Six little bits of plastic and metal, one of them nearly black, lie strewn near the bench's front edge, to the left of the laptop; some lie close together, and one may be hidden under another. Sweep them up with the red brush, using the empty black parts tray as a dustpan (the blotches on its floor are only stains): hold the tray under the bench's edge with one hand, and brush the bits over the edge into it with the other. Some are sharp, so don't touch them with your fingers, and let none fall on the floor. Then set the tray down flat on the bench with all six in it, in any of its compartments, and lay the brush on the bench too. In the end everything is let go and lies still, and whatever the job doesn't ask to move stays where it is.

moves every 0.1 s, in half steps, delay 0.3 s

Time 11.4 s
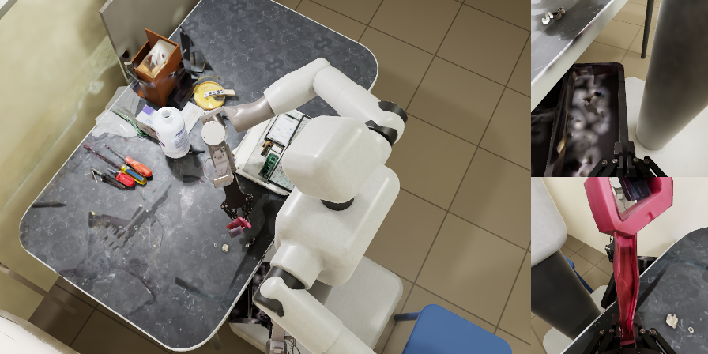C567 R487890377534546418406521473014e535838465 L512928331502559581600502496005e564829270

R497508492500494500490e471474491 L504494517
R498510497501496502490e475474493 L503494515
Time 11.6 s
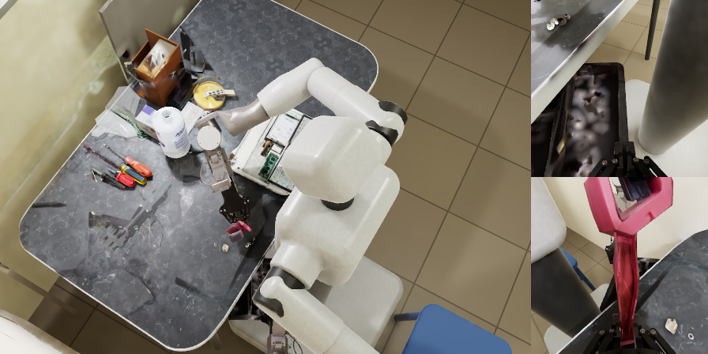C567 R486892375537547420407520469014e531836463 L511927334500559581600502498005e565828271

R497512500502494503490 L503496515e492490486
R498510497 L502496513500498500496e490488482
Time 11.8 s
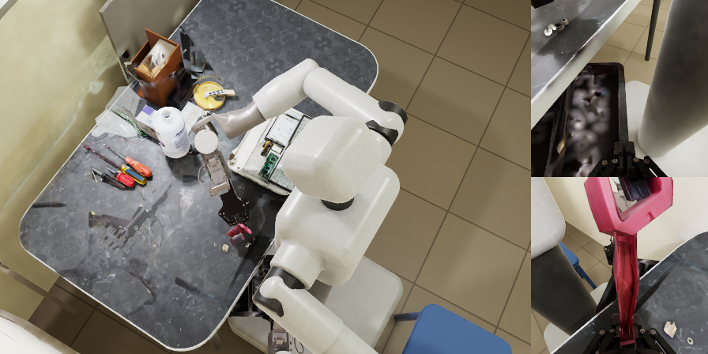C567 R486893374539546420408520466014e528834462 L512927336500559581600502499005e565827270

R499510496 L506494513
R500514497500498500490e481478494 L506494515500498500496
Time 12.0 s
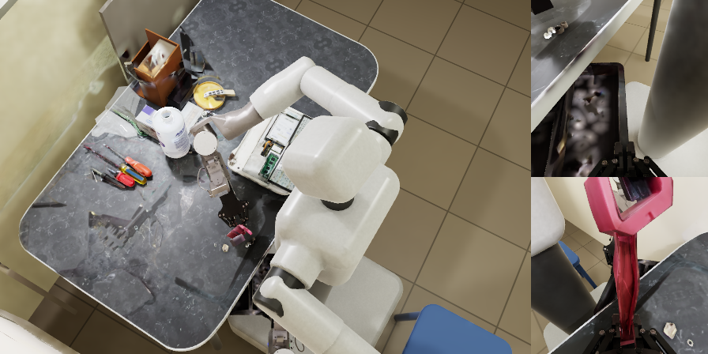C567 R486894374540547421408519465014e525832461 L512927337499559581600502499005e565826270

R502512499e479472495 L504494512
R501506504 L502496506e495494489
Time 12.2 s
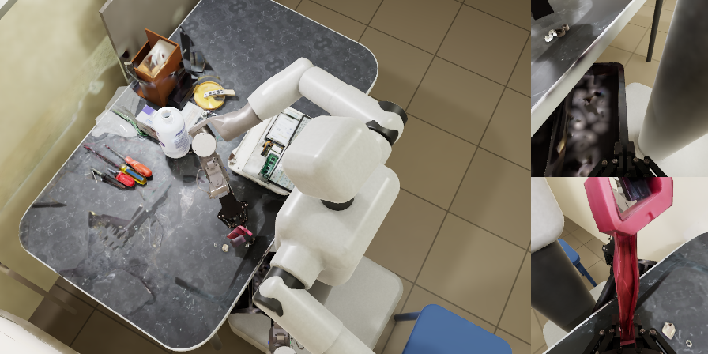C567 R485894373541547422409518464014e524832460 L512926339499559581600502500005e564826269

Le491494487
hold
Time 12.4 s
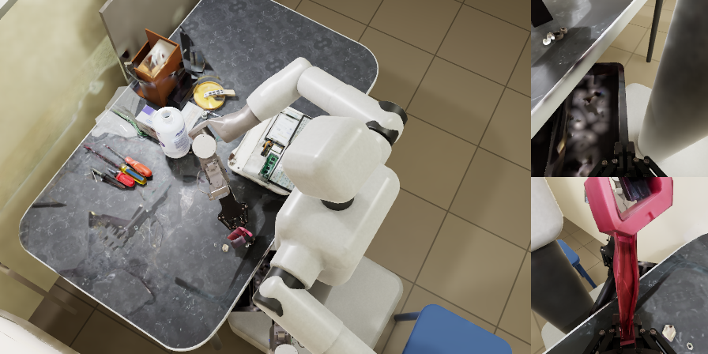C567 R486895373541546421409518463014e523831460 L513926340499559581600502500005e564825269

hold
hold
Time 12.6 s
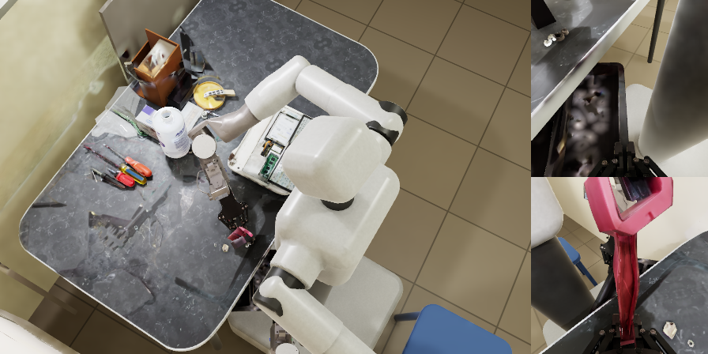C567 R486896373541547422409519463014e522829460 L512926340498559581600502501005e564825268

hold
R501504492
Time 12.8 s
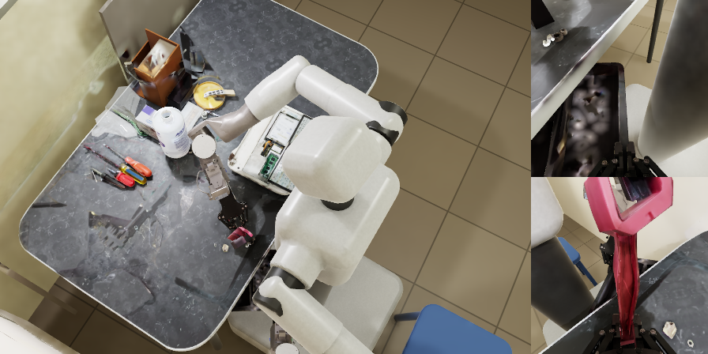C567 R486896373541547422409519463014e522829460 L513926340498559581600502501005e564824268

R504506485
R524506464501500502490
R541504447e495486503
R552502442e494484502
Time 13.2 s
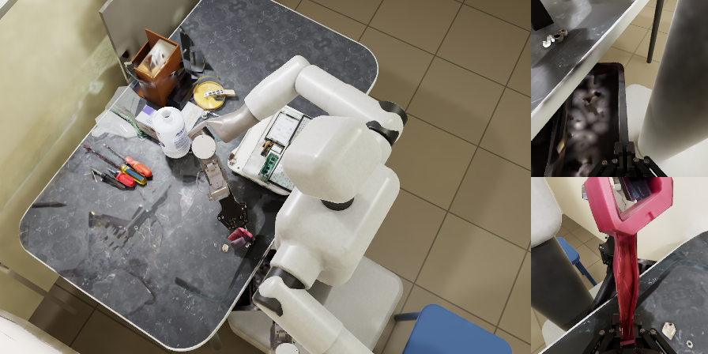C567 R485896372541547422409518463014e522829460 L513925340498559581600502501005e564824268

R548502447504496502490
R534500464
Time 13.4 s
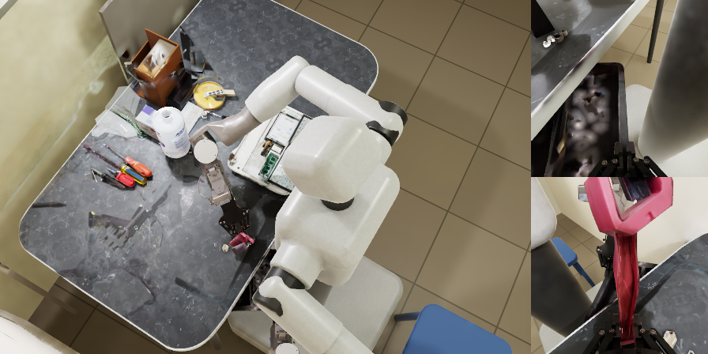C567 R488897368540548422408518464014e521829459 L513925340498559581600502501005e564824268

R530498467
R530502462
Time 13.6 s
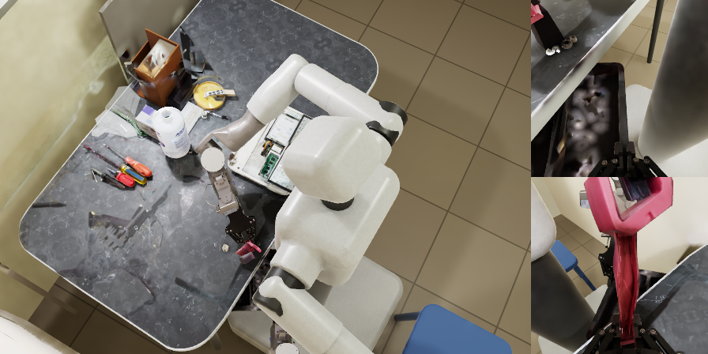C567 R492897362540548422408518464014e521827460 L513925340498559581600502501005e564824268

R534500459
R534500464501498502490
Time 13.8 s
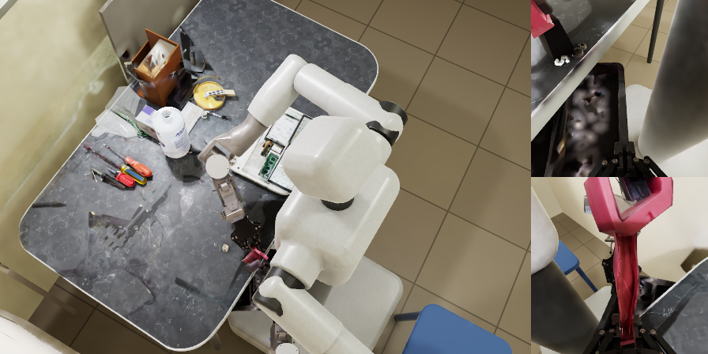C567 R495897358540549423409517463014e520827459 L513925340498559581600502501005e564824268

R521488478
R512476489
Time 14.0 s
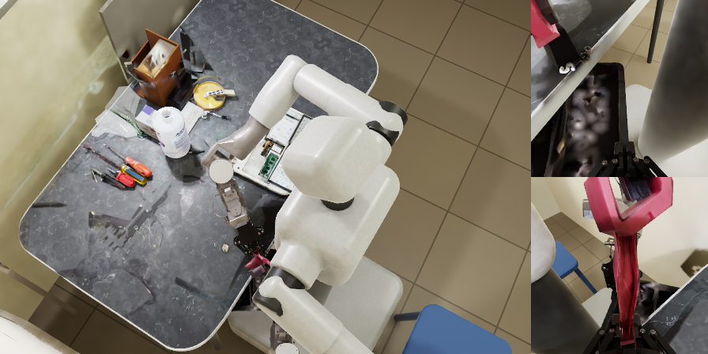C567 R498897355540550423408517464014e520827459 L513925340498559581600502501005e564824268

R489474512500502500490
R476480532501506502490
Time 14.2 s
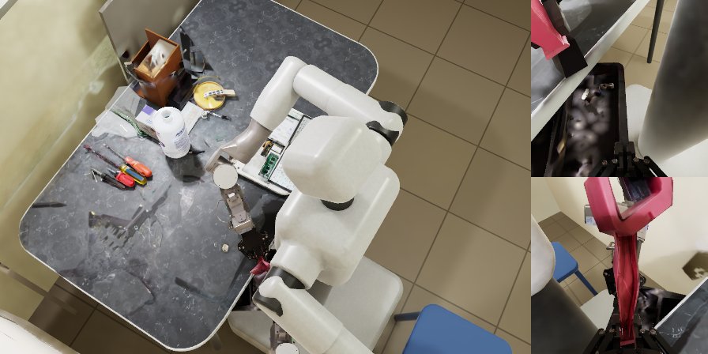C567 R501896351540550423409517463014e520827459 L513925340498559581600502501005e564824268

R462488551504508502490
R457492560504506502490
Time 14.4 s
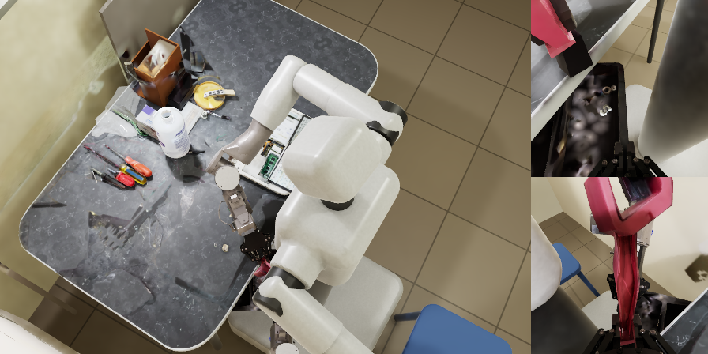C567 R502894351541550424409517463014e520826459 L513925340498559581600502501005e564824268

R452494561505508504490
R452496561505508504490
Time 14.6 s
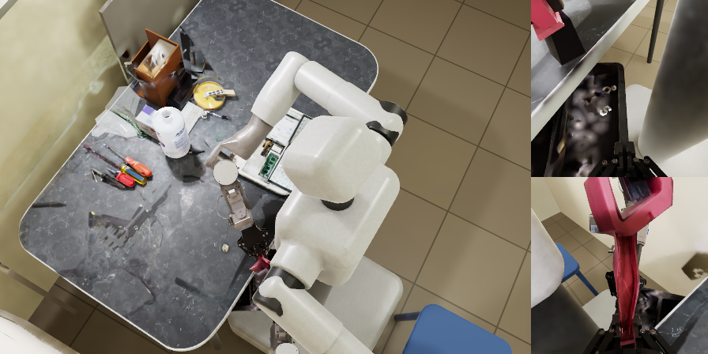C567 R500893354539551423408517465014e521824461 L513925340498559581600502501005e564824268

R452496563502508503490
R450498565502508503490
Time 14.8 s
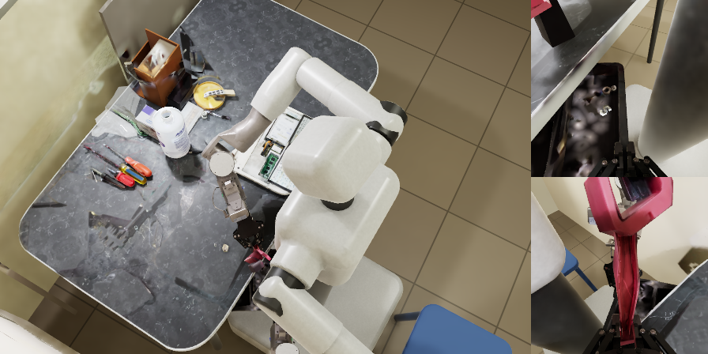C567 R496892360537552423407517466014e522823463 L513925340498559581600502501005e564824268

R468500542504506502490
R468500542504506502490
